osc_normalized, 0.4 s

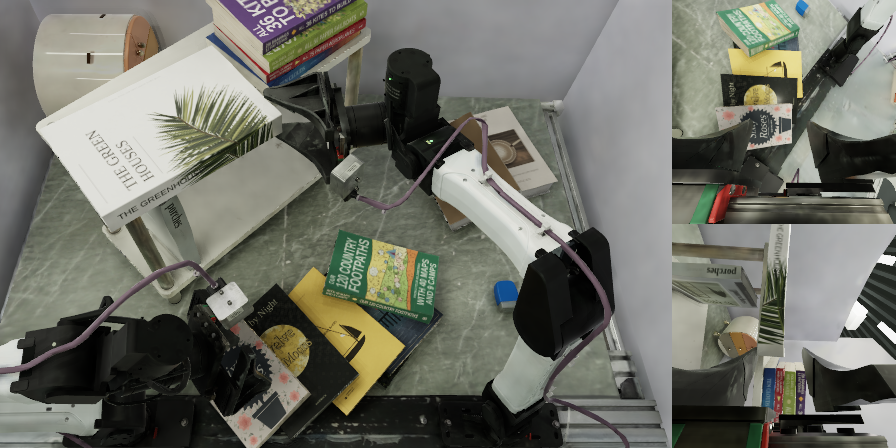R 339 63 382, -16 99 -3, -4 2 100, 67. L 55 100 192, 39 -75 -54, -77 -58 27, 83. Camera -180 6 957, 52 -4 -86, -1 -100 4

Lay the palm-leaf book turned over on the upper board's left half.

[-0.016, -0.065, 0.004, 0.000, -0.006, -0.012, -0.54, 0.000, 0.000, 0.000, 0.000, 0.000, 0.000, -0.95]
